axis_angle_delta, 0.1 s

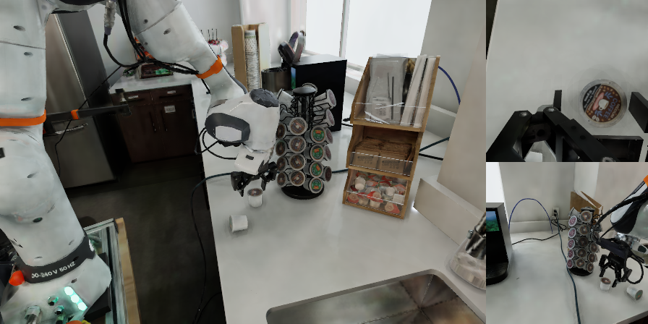R 498 98 54, 0 32 -95, 100 -9 -3, 71. Camera 196 -556 561, 34 80 -49, 90 -44 -9

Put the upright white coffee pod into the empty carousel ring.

position: 0.5 -0.3 -0.7; rotation: -0.53 -0.78 0.33 1.6; gripper: 7.1
